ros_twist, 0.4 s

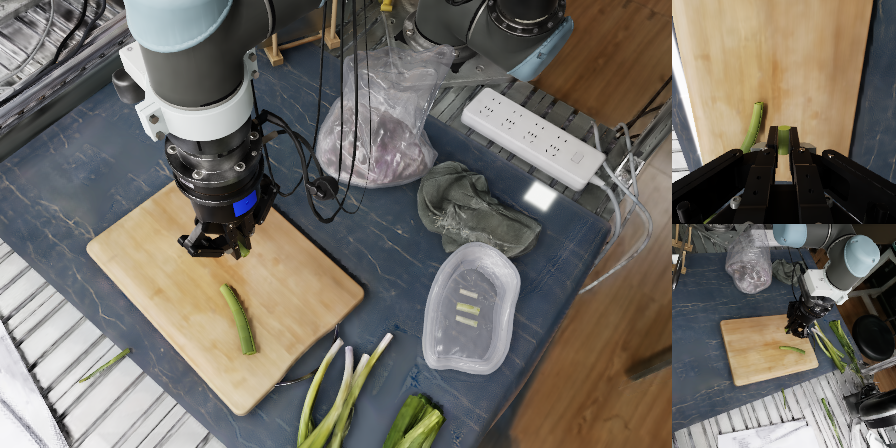R 589 40 115, 0 0 -100, -99 12 0, 12. Camera 793 317 754, -41 -27 -87, -60 80 4

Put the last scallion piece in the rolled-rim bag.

twist: {linear: {x: 0.000, y: -0.001, z: -0.002}, angular: {x: 0.00, y: 0.00, z: 0.00}}
gripper: {position: 0.012}
